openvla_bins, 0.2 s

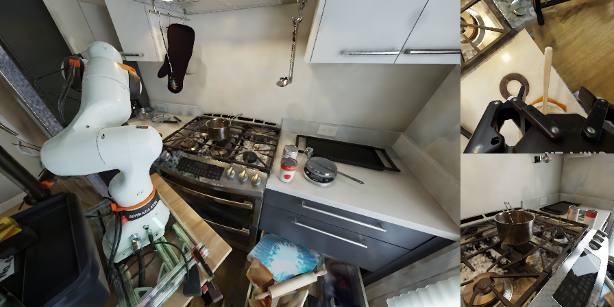R -683 -256 960, 16 91 39, -86 32 -39, 89. Camera 570, -2 -81 -59

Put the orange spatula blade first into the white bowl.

done
